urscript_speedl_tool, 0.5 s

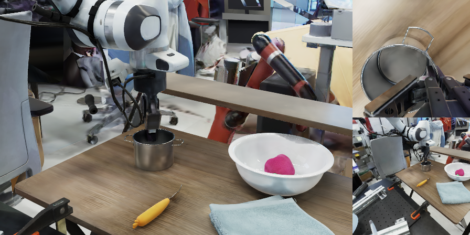R -59 410 949, 0 100 0, -19 0 98, 5. Camera 459, 0 36 93, 100 0 0

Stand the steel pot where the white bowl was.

speedl(in_tool([0.066, -0.038, -0.075, 0.00, 0.00, 0.00]), a=5)
rq_move(254)
